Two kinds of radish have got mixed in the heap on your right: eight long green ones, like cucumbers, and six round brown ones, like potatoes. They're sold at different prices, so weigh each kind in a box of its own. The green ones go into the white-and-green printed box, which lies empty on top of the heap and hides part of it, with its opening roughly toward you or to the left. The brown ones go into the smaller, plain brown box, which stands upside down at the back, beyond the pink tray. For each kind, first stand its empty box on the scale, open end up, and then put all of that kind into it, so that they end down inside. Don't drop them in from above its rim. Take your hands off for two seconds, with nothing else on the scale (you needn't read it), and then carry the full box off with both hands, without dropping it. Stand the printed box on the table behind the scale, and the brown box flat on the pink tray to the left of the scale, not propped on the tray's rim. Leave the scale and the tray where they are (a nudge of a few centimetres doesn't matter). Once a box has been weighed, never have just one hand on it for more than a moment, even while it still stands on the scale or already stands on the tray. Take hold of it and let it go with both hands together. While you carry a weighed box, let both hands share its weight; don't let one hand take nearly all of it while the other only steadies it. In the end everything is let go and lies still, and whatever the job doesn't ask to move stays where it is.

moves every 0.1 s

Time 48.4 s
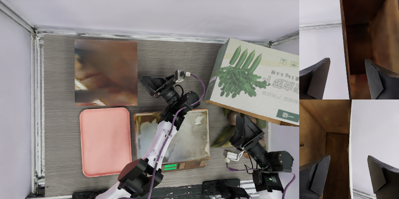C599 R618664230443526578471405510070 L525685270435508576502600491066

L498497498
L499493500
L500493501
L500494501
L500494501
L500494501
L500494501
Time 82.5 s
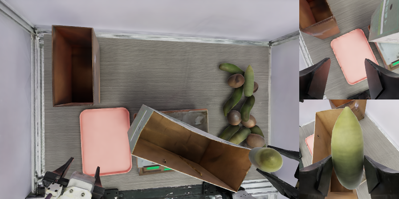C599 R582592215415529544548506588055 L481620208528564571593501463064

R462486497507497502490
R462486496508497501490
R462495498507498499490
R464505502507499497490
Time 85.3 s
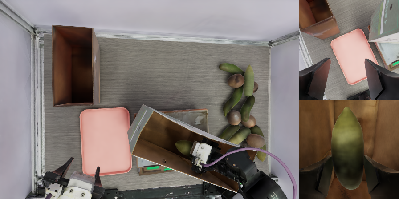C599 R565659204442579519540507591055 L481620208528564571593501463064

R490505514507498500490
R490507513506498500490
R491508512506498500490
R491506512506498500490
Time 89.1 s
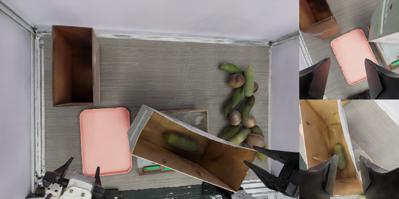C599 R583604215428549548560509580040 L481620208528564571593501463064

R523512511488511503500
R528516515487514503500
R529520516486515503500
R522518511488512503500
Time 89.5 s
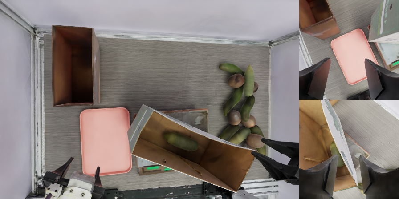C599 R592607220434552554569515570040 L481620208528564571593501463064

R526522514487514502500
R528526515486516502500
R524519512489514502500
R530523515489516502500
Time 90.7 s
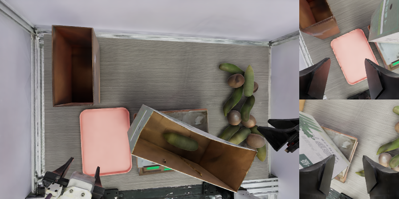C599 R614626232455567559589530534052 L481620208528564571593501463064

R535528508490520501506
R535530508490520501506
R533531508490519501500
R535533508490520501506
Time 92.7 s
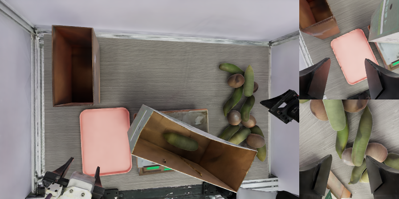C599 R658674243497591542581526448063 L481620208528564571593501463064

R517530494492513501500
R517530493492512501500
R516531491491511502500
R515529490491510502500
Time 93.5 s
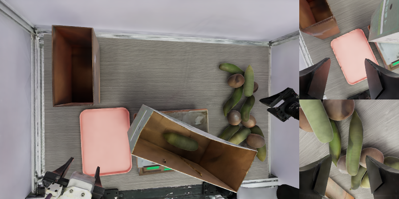C599 R664681243502593537575523438063 L481620208528564571593501463064

R509520490493507501500
R507518489494506502500
R505515489494504502500
R504514489495504502500
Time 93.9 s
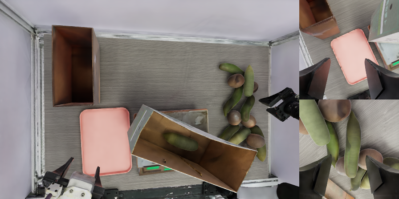C599 R665683243502593535574522437063 L481620208528564571593501463064

R504513489495504502500
R503513489495504502500
R503513489495504502500
R503513489495504502500
R503512490495504502500
R502509492496503501500
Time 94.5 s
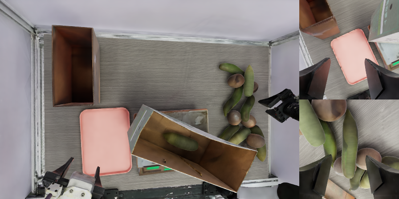C599 R666685242502594533572522434063 L481620208528564571593501463064

R500505496497502501500
R498503497
R498501498
R499500498
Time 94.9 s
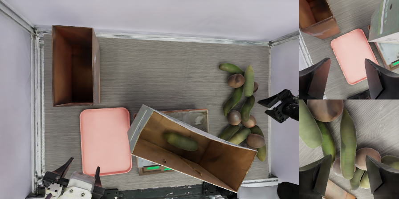C599 R666687241502595531571521433063 L481620208528564571593501463064

R499499498
hold
hold
hold
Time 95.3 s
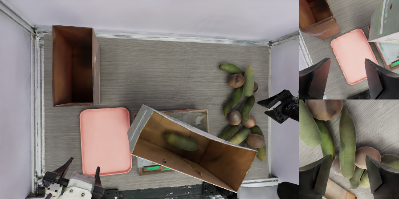C599 R666687240501595530571521433063 L481620208528564571593501463064

hold
R500499501
R500499502
R500499502
R500499502
R500498502
R500499501
R500499501
R500499501
R500499501
R496513503502499499500
R492527504502498498500
R492528503502499498500
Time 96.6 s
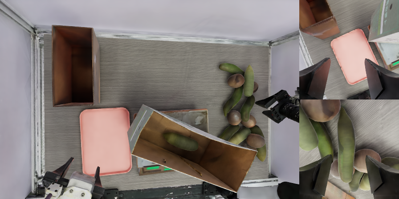C599 R665692239501596529571520432063 L481620208528564571593501463064

R492525504503499498500
R493518509505499498500
R494519509505499498500
R493520507504500498500
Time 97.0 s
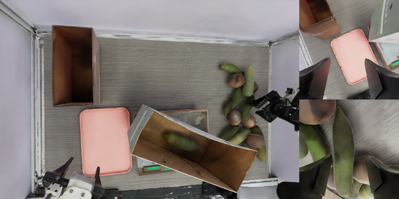C599 R664700239501596529572520433063 L481620208528564571593501463064

R494518507504500498500
R493517507503500499500
R494514506503500499500
R495514505
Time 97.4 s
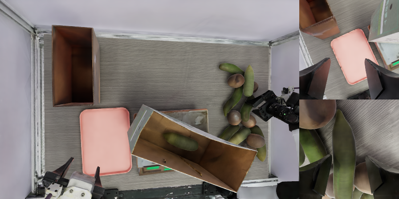C599 R663704241502595532572521433063 L481620208528564571593501463064

R494514503
R494513502
R494510502
R495509500
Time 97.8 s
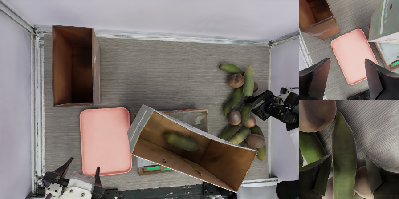C599 R663706241503594533572521433063 L481620208528564571593501463064

R495508499
R495507499
R495507499
R495507499499499500490
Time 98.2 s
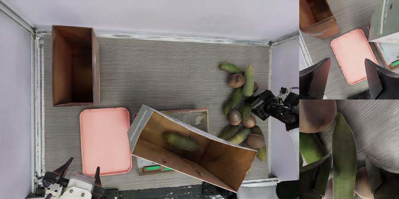C599 R662707241503594533572521433062 L481620208528564571593501463064

R495506499499499500490
R496504499499499500492
R498502500
hold
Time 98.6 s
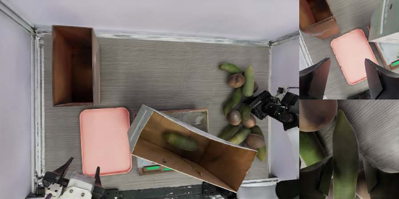C599 R661708241502595532572521434053 L481620208528564571593501463064

hold
R501500499500500500460
R500500499500500500460
R502500498500500500460
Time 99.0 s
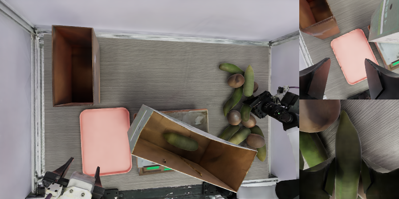C599 R661708242502594533572522434042 L481620208528564571593501463064

R502500496499500500460
R502500496499500500460
R502500497499500500460
R502493497
R502485497
R503469497
R504453496
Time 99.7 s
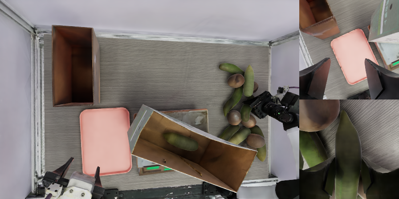C599 R660707241502595531572520434042 L481620208528564571593501463064

R506438499
R508429502503500499490
R508433503505500499490
R506440501505500499490
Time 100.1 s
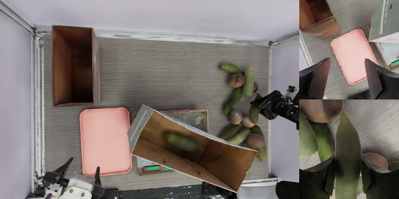C599 R662695241502596529572519433042 L481620208528564571593501463064

R503455499504499499490
R501464500504499499490
R502469503505499499490
R502471505507499499490
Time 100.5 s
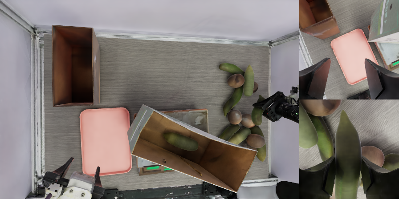C599 R662691239501597525572517432042 L481620208528564571593501463064

R503471508508499498490
R504472509508499498490
R503474508508500498490
R502478506507500499490
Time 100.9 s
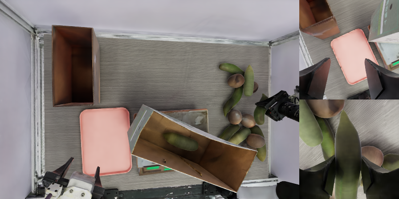C599 R663687241503596529572518433042 L481620208528564571593501463064

R500485502504500500490
R500493502
R499501502
R498506500
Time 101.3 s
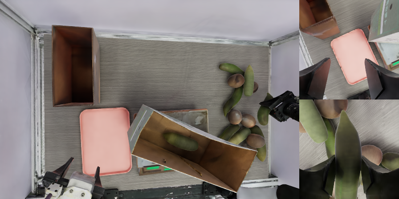C599 R664683241504594533572520434042 L481620208528564571593501463064

R498507500
R499507500
R499507500
R499507500
R499506499
R500506499
R499506499
R499506500
R500506499
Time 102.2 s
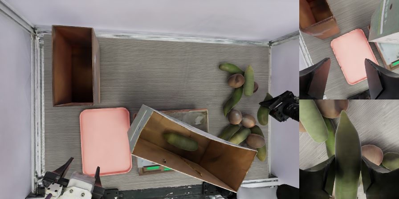C599 R663683241503594533572520434042 L481620208528564571593501463064

R499505499
R499503499
R500502499
R500501499
R492490498502495499490
R484478497504490499490
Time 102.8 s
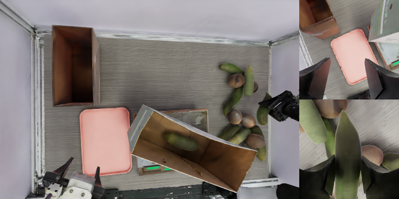C599 R663684241503595532573520434042 L481620208528564571593501463064

R472460496508483498490
R462441493512477497490
R453424493517474495490
R463433495516479496490
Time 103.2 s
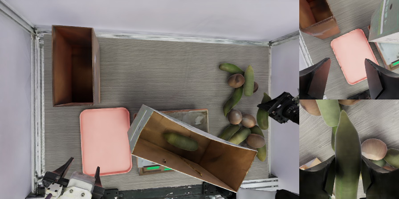C599 R655675240497593537583523450042 L481620208528564571593501463064

R465432495517480496490
R466434495516480496490
R462430494517477496490
R454422491520474496490
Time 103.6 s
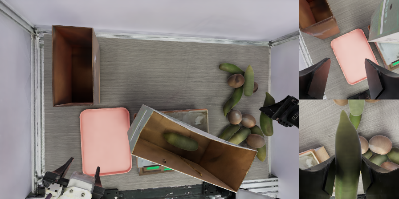C599 R646661239491588546592525469042 L481620208528564571593501463064

R464435491518480497490
R465435488518481497490
R464436486518480497490
R459431486520477497490
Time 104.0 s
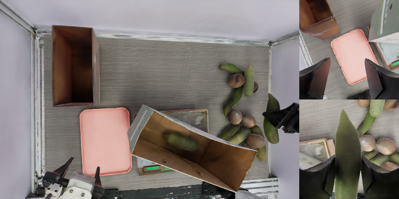C599 R636647237484583554596526489042 L481620208528564571593501463064

R453427482522474498490
R465440483518481499490
R465440480519481499490
R465442478518480500490
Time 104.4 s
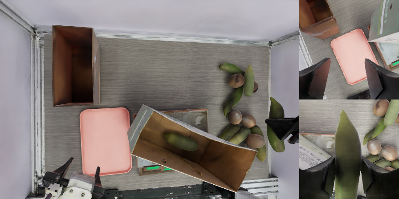C599 R627633233474575561596525510042 L481620208528564571593501463064

R458438476520476500490
R453434473522474501490
R452437471522473501490
R451443468521473501490
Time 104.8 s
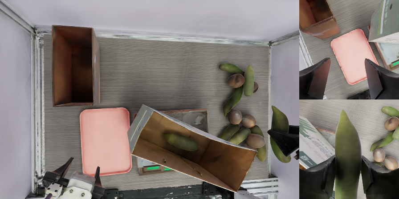C599 R615618227460565564591522535042 L481620208528564571593501463064

R451446467521473502490
R451455470520474502490
R452460471519475503490
R460466476517480503490
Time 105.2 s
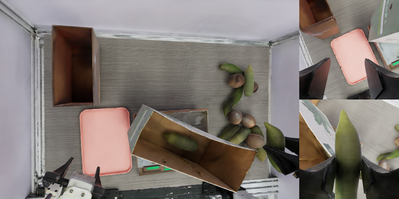C599 R602609220444557560580518557042 L481620208528564571593501463064

R461465476517480503490
R460465478518480503490
R455467479518479503490
R452467479519478504490
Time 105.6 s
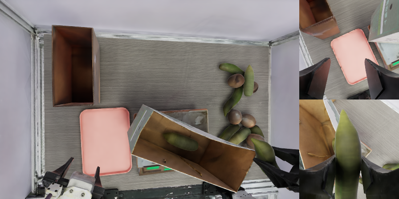C599 R590606214433553552568515572042 L481620208528564571593501463064

R451468481519478504490
R451470482519478504490
R456474485518481503490
R456483492515483502490
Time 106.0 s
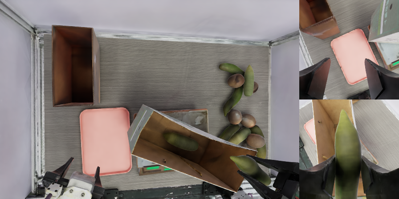C599 R576603208423548542552509585042 L481620208528564571593501463064

R457493500513486500490
R457501506510488499490
R459514515507493498490
R463521521506497497490
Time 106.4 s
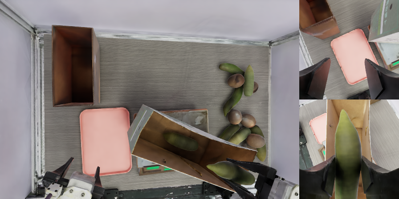C599 R564608207420551532541506591042 L481620208528564571593501463064

R466523522506500498490
R470518519508501499490
R471513518510501501490
R473512516509501502490
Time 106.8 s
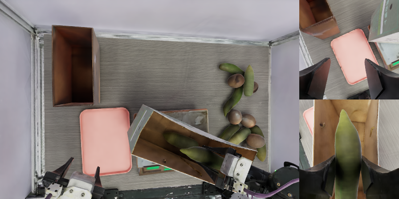C599 R556624211425560528539506592042 L481620208528564571593501463064

R474511514509501502490
R475511512509501503490
R475513512509501503490
R476517511508501502490
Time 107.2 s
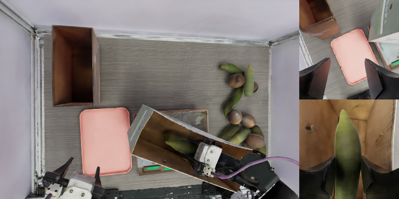C599 R550637213428565527539505592042 L481620208528564571593501463064

R478516511508501503490
R478515512508501503490
R480518511507501503490
R481518511506501502490
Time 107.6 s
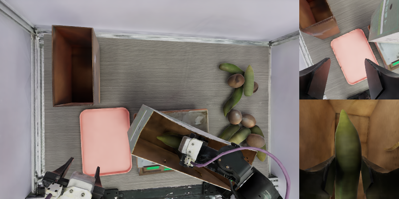C599 R547649214431568526539504592042 L481620208528564571593501463064

R482517510506501502490
R483510510506501503490
R485508508505501503490
R487507507504501503490
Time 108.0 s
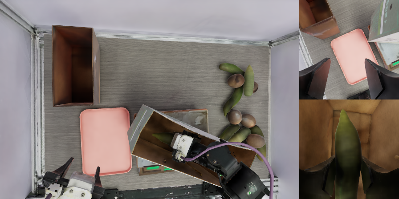C599 R545656215433570526539503592042 L481620208528564571593501463064

R488506506503501502490
R489505505503500502490
R489503504503500502490
R490503503503500503490
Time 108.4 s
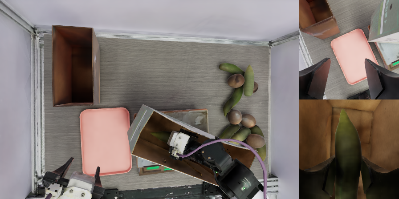C599 R545660215434571525539504592042 L481620208528564571593501463064

R490502503503500503490
R489502503503500503490
R489500504503500503490
R489498504504500503514
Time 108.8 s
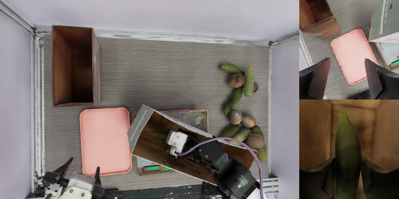C599 R545663214435572524539504592042 L481620208528564571593501463064

R489496504504500503509
R490495504504500503509
R491495503503501503500
R493497502503501502500
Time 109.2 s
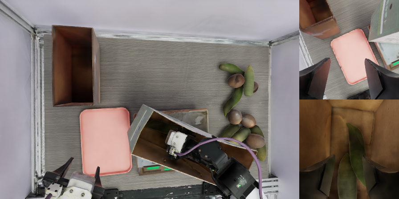C599 R544663215434571525538503592051 L481620208528564571593501463064

R493497501
R495498501
R497499500
hold
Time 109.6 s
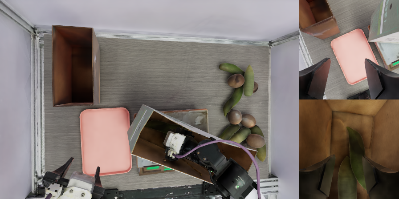C599 R542662215433569527538501592051 L481620208528564571593501463064

hold
hold
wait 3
R503486497499499501500
R506473494
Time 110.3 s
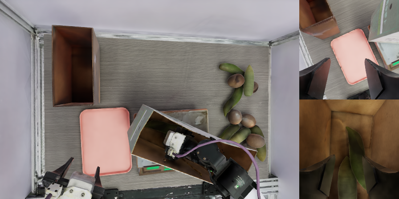C599 R542662215434570527539502592051 L481620208528564571593501463064

R511451490498499503489
R515430487499498506490
R521418485500498508492
R527418482500498508500
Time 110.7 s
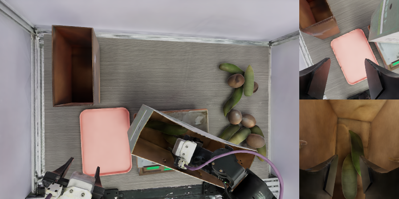C599 R543645214430566527538502593040 L481620208528564571593501463064

R536422479499499508500
R540424477499498508500
R544429474499498508500
R547431472499498508500
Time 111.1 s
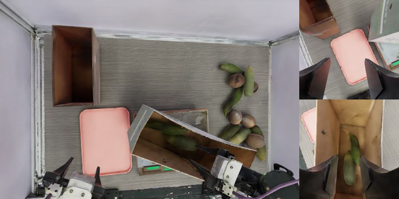C599 R553619210424557531539503592040 L481620208528564571593501463064

R547451481499502507500
R546471492497505504500
R543490502495508502500
R530494502496505501500
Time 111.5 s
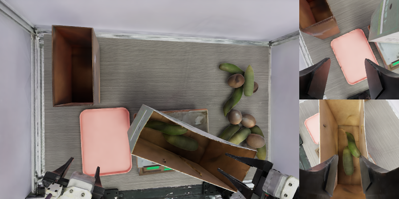C599 R567608210423552538547505588040 L481620208528564571593501463064

R529494508497507502500
R530497513497509502500
R537500521496513502500
R530501519497511501500
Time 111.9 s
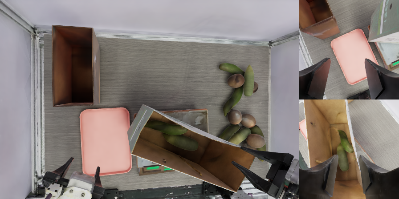C599 R577607215427551546556506582040 L481620208528564571593501463064

R528505518496511500500
R527509519495511500500
R534512526494514499500
R530512523494512499500
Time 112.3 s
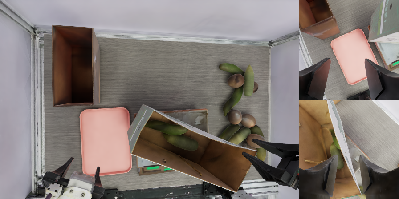C599 R586608220433552553566508575040 L481620208528564571593501463064

R529518524492512497500
R529521524492513497500
R535521525492515496500
R530515519494512497500
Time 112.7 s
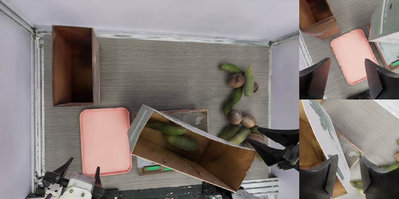C599 R593613227441558557574511566040 L481620208528564571593501463064

R529519520493512497511
R529524521491512497511
R535526524490515496509
R539531526489516495509
